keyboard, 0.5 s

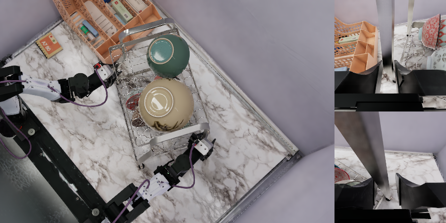R 154 1445 273, 68 10 72, 73 -2 -68, 41. L -207 1456 555, 77 13 62, 61 15 -78, 30. Camera 1592, 0 97 25, 100 0 0

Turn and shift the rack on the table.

R> x33 L> a1 x16
